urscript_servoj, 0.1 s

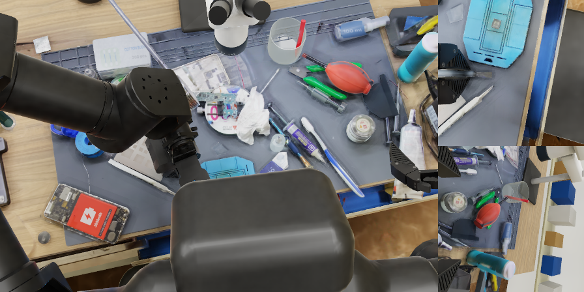R joints 68 -10 -48 -159 -33 35 28, 269 -340 153, 78 22 -58, 30 -95 3, 108. L joints 69 157 41 -125 7 18 -47, 284 80 14, 0 0 -100, -25 97 0, 9. Camera 24 32 1050, 28 -3 -96, -12 -99 0
servoj([1.1800, -0.1730, -0.8411, -2.7789, -0.5721, 0.6130, 0.4856]) # right
rq_move(0) # right
servoj([1.2030, 2.7370, 0.7213, -2.1731, 0.1210, 0.3056, -0.8154]) # left
rq_move(233) # left

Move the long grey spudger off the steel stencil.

servoj([1.1944, 2.7303, 0.7230, -2.1803, 0.1226, 0.3026, -0.8192]) # left
rq_move(249) # left
